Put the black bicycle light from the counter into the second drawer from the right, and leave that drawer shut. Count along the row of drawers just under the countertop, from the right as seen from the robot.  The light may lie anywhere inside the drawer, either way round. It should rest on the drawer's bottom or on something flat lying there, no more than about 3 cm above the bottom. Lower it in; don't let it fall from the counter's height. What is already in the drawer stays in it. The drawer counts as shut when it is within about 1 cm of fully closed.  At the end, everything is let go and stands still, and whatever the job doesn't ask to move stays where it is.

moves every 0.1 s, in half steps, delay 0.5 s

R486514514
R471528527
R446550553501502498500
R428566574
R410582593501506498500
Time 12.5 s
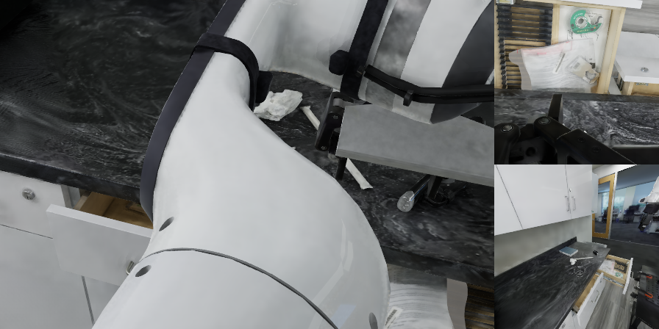C542 R536631388496598519402492519087e485586270

R400594602501508498500
R394602608501508498500
R393604610503508499500
R392604612502508501500
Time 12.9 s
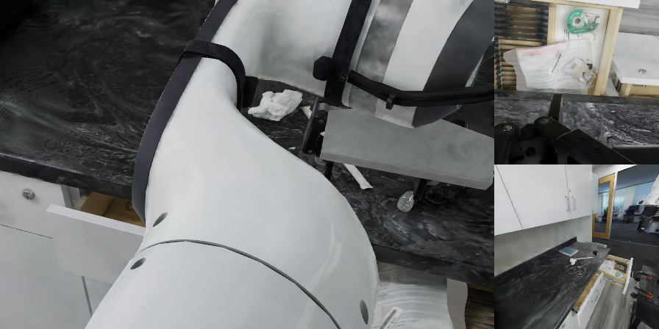C542 R530637393497598518402494518087e486584271

R392604612502508501500
R392604613500508500500
R391606615500508500500
R389606617499508502500
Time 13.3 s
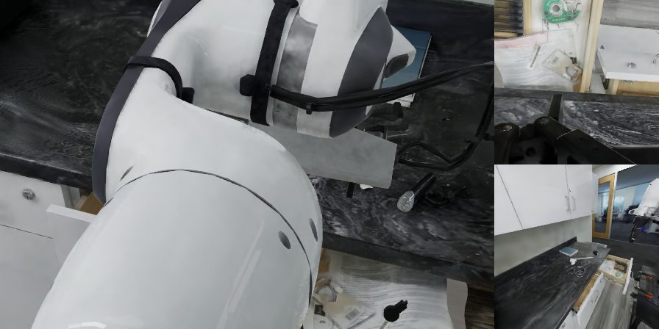C542 R514651408500598519402496520087e487579279

R386602622499508502500
R388604625499508504500
R393606629497508501500
R403618628498508499500
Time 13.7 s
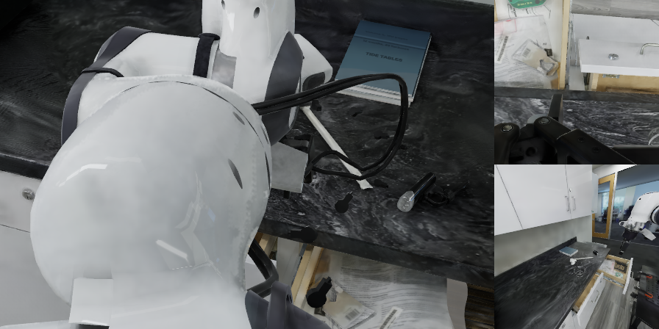C542 R499667422503598520403498523087e489572294

R408626628499508502500
R416636622499506504500
R424640619499508504500
R438632605500508504500
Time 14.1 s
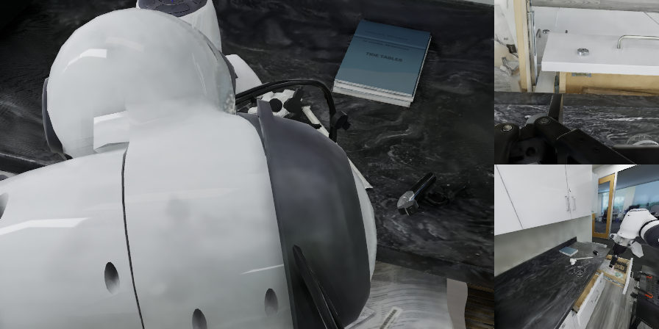C542 R481682437504598520403499526087e491568317

R446622593500506504500
R460596575501506503500
R471572562
R483540547
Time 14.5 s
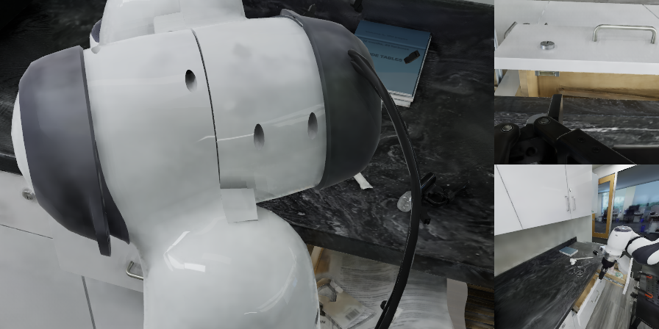C542 R470701451507598520404501527087e496571345

R491516535
R497502526
R499494521
R499496515
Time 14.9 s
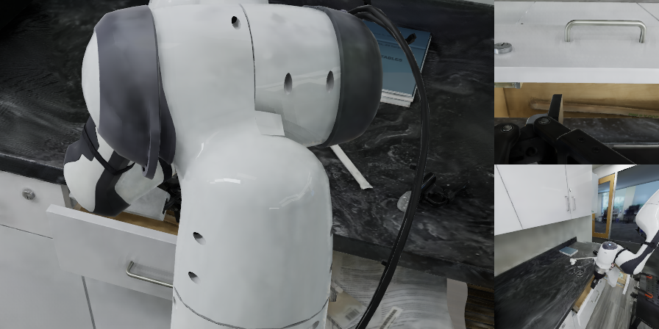C542 R463718460506598518405500530087e499580364

R499498508
hold
hold
hold
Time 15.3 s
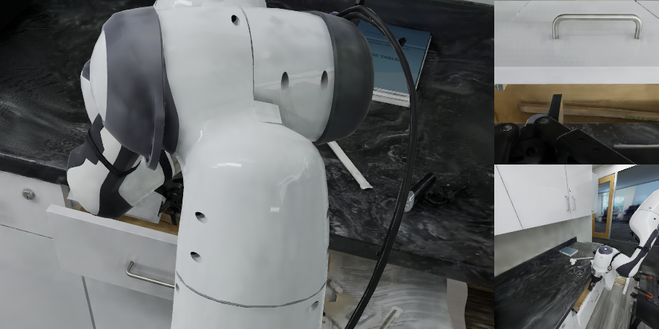C542 R462720463506598519405500531087e499583369

hold
hold
hold
hold
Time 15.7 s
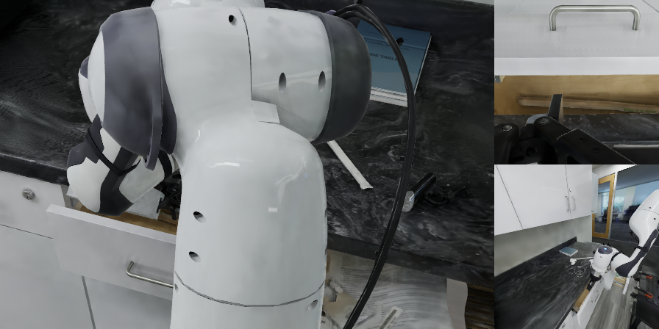C542 R462719464506598520405500531087e499583370

R504516508503500499500
R506532517505500498500
R509556529507500498500
R508574537507500498500
R505578534
R502576530
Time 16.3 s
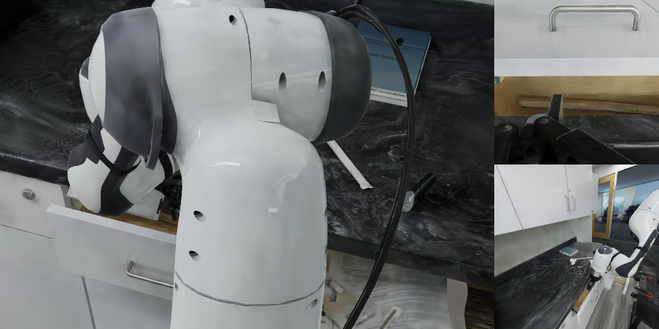C542 R462720464506598520405500531087e499584371

R498554523
R497536518
R493516502
R492502488
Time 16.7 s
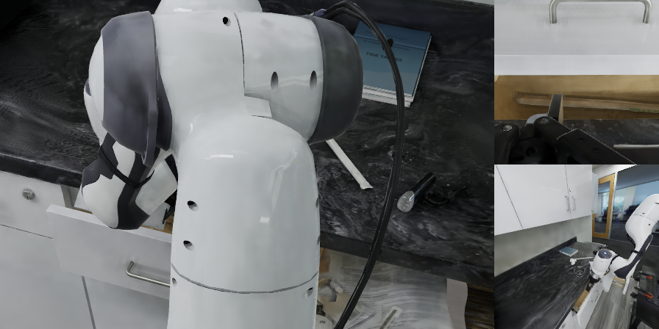C542 R464728468508597524405500531087e498588375

R487496472
R487494459497500501500
R485494432493500502500
R480492409490502503500
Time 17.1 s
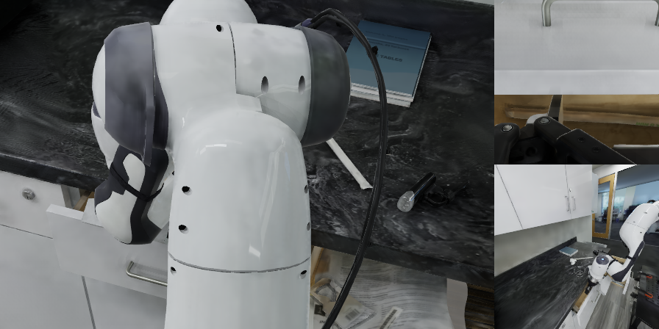C542 R464736470508597524405500530087e496593380

R469492376486502503500
R461492347483502506500
R458492333480500508500
R455490328478500507500
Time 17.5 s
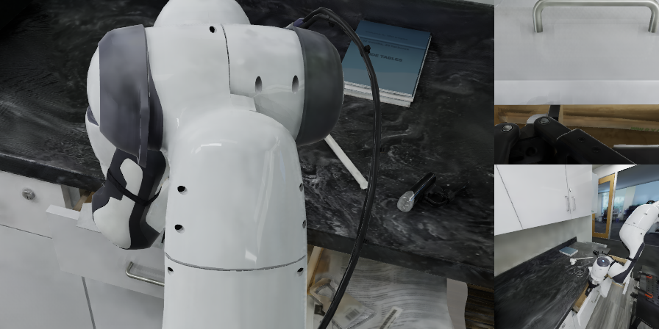C542 R462737468507597524405500530087e495593380

R460490342481502506500
R469490360483502506500
R481488391486502503500
R490488413490502505500
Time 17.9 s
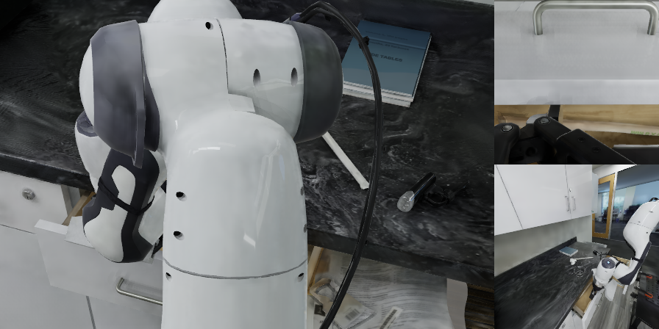C542 R457737455506598519405500530087e494590376

R497488439492502504500
R503488458
R507488469
R508488473
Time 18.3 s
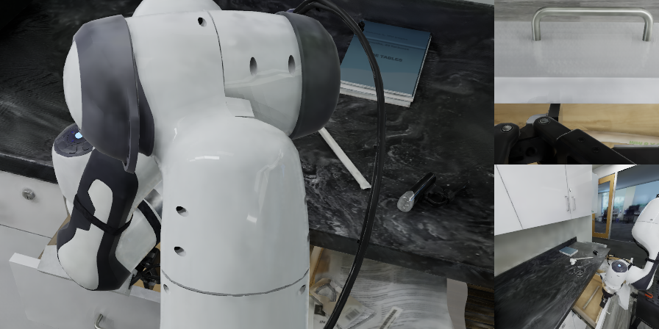C542 R451737437504599511405500530087e493585372

R507488475
R507488475
R506488477
R507492481
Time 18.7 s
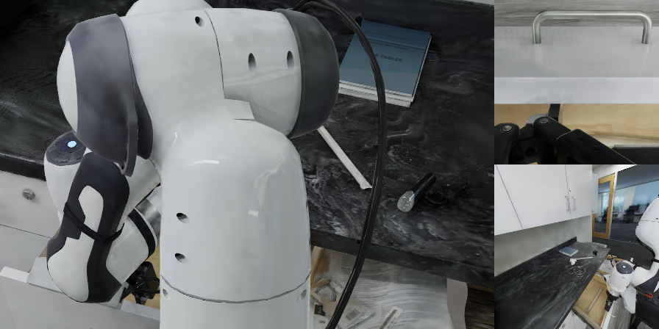C542 R450737433503600509405500530087e493584370

R504494489
R502498494
hold
R499502504
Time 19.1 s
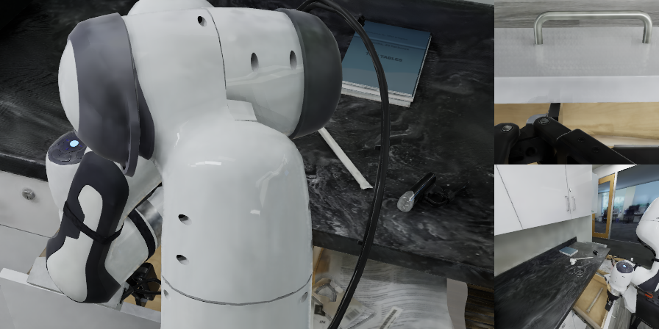C542 R450736431502600508405499531087e493583369

R499504504
R499504504
R499504504
R499502504
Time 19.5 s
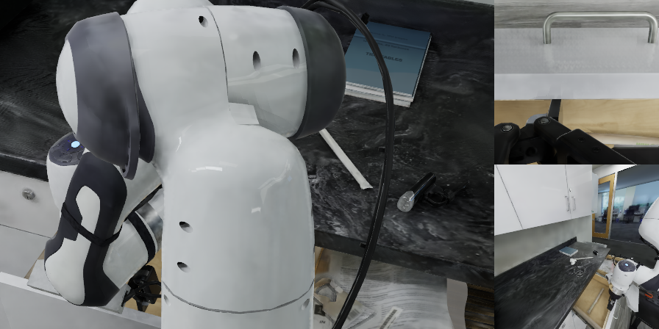C542 R451735429502600508405500531087e494582367

R499504504
R499504504
R499502504
R499502504
R499502504
R499502504
R499502504
R499502504
R499502504
R503480510
R507458515
R526424522501502498500
R548396526501504496500
R586372526500508496500
R618360522500512494500
R647368518500514494500
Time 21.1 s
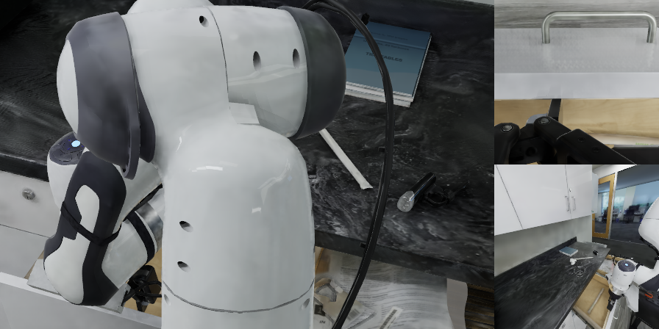C542 R450735430501600507405498531087e494581366

R662382513498516493500
R672412513498516495500
R675436516498516495500
R678456521497518497500
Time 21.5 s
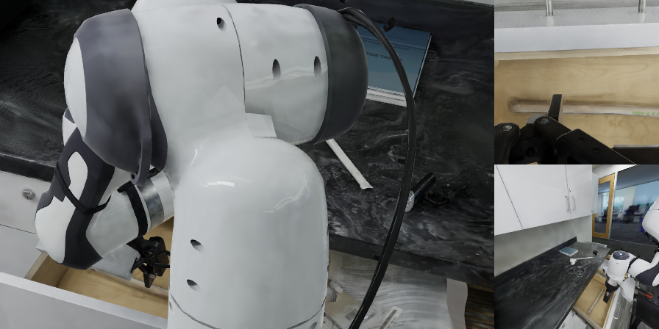C542 R457721437499600506406497535087e497576358

R677468529494518498500
R672472536494518500500
R669472544494518500500
R667478549495518502500
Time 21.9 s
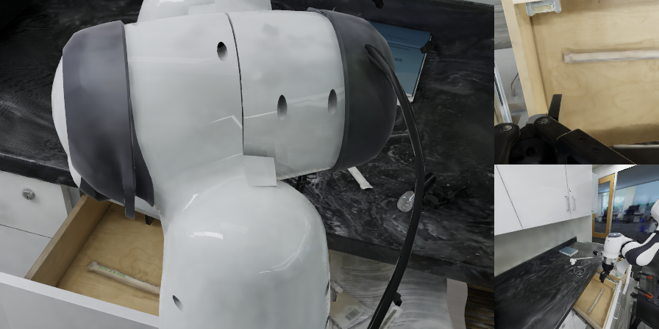C542 R482706443500600506410498543087e500571346

R666484553495516502500
R668494554492516504500
R669500556492518504500
R666508557493516502500
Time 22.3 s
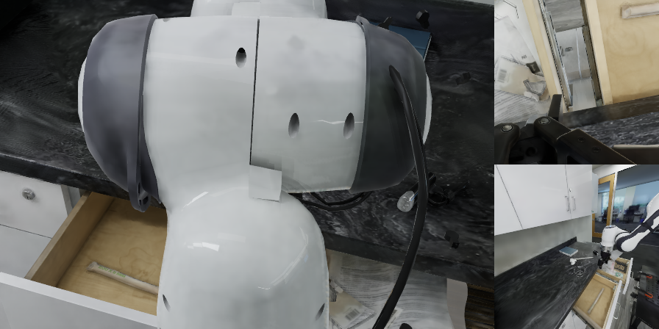C542 R510702448502600505414499552087e505571346

R663512556493516502500
R641516550493514502500
R626518547494512500500
R595514537494508500500
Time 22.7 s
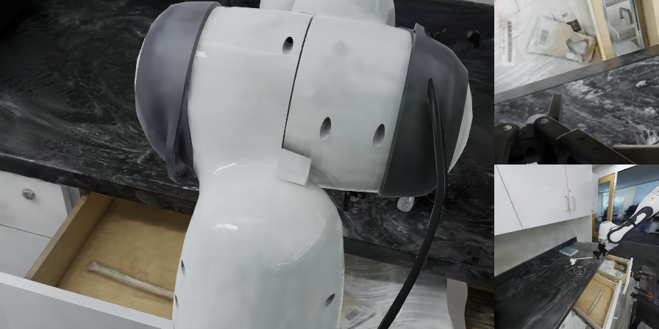C542 R535700454501600504420498559087e513574351

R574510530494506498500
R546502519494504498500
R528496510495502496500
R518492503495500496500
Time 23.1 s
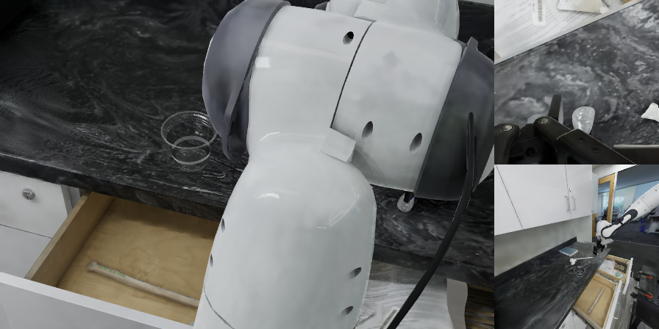C542 R558702461499600503425497566087e522580359

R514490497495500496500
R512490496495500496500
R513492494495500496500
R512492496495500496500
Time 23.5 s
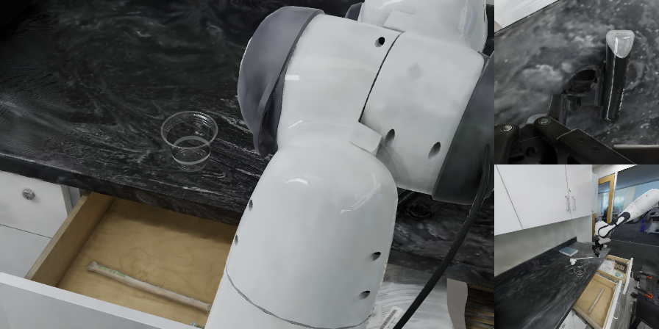C542 R565704465498600502427497568087e526585364

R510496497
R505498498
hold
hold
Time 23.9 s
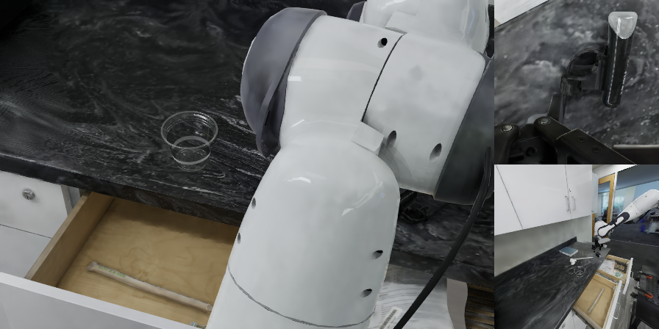C542 R566704465498600501427498568087e527585364

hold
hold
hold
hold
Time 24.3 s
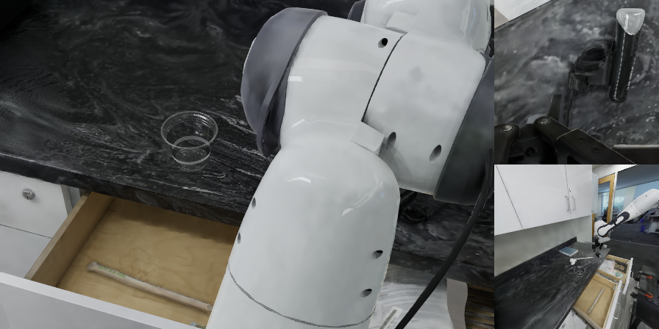C542 R567703465499600500426500567087e527585364

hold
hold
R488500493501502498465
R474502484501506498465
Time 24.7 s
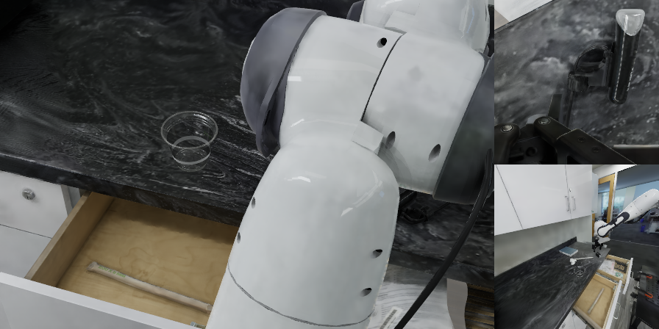C542 R567703465499600499427500568087e527585365

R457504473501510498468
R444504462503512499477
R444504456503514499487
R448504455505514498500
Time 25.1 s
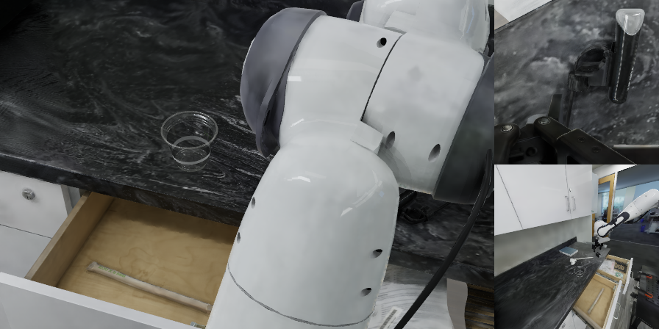C542 R567703465499600499427500568084e526585365

R461516462505510498500
R471530468507506498500
R483542477507504498500
R491550484507502498500
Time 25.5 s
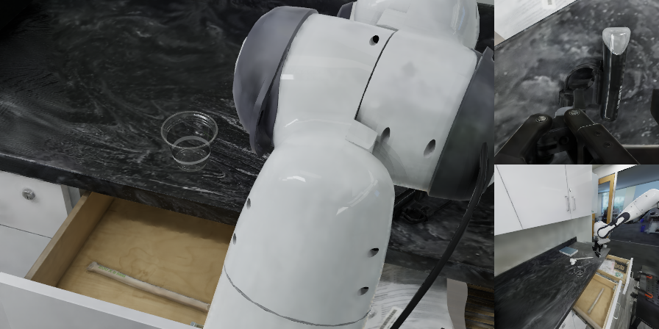C542 R560705463499600497431501572051e525584364

R495546490507500498500
R496542494
R497530497
R499518497
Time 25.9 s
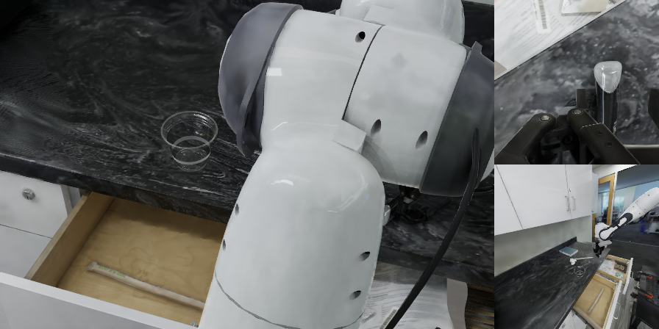C542 R556709459499600497434502575052e523583363

R498508499
hold
hold
hold
